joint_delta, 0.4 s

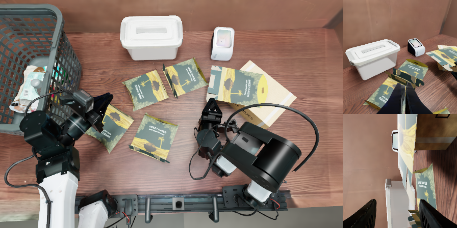R joints 43 110 15 80 56 102, 326 -140 100, 97 -22 -12, -12 3 -99, 47. L joints 17 56 31 9 57 12, 306 189 265, 74 -66 -14, -66 -75 2, 0. Camera 60 29 792, 33 -3 -94, -8 -100 0

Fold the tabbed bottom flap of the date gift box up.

R510516489464632566508
